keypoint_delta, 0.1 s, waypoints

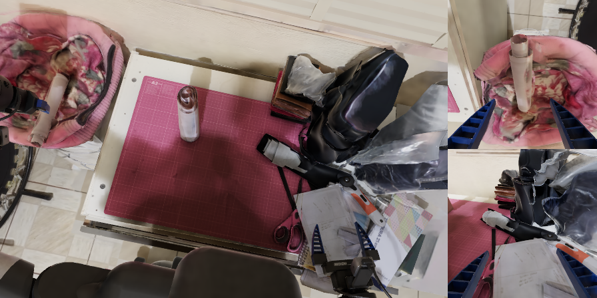R 366 864 28, -6 28 96, 100 -2 7, 102. L -449 849 337, 2 98 18, -100 0 8, 81. Camera 980, 7 96 27, 100 -8 0

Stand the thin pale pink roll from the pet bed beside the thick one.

L500505506508501501495500501
